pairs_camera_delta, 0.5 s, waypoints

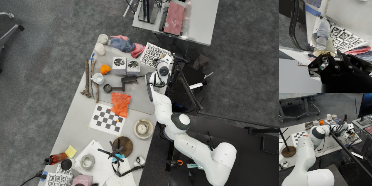R 181 -300 1467, 3 -44 90, -100 6 6, 33. Camera 1437, 0 -23 -97

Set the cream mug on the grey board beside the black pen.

position x=-2 y=-2 z=+0 rotation rx=+0.4 ry=+0.2 rz=+0.7 grip=+1
